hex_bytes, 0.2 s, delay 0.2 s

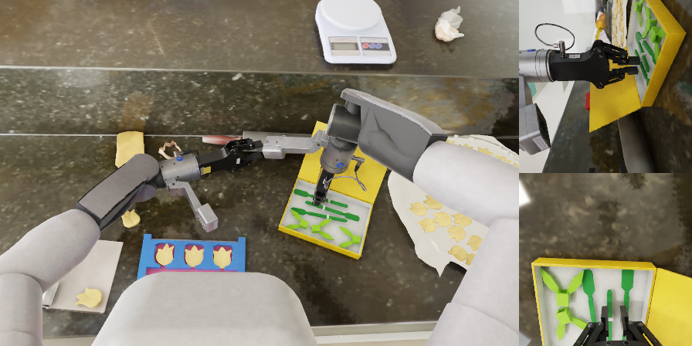R 206 813 500, 0 100 0, 31 0 95, 13. L 61 760 585, 93 0 37, 0 100 0, 30. Camera 846, 7 82 57, 100 -9 0

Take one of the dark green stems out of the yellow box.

8078028418077FB7F9CE9800800800800800800935
